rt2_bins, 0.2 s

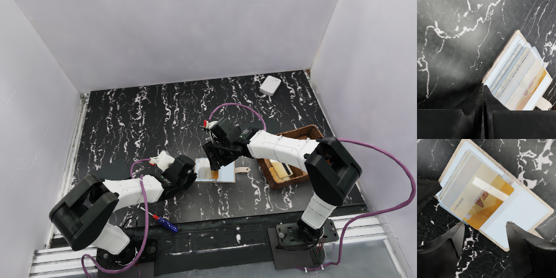R 269 -32 69, 32 39 -86, 51 -84 -19, 52. L 252 67 18, 63 -19 -76, 49 -67 57, 0. Camera -143 26 891, 54 -4 -84, -10 -99 -2

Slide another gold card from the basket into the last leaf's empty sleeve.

0 128 129 127 136 129 102 110 128 128 128 128 129 128 255
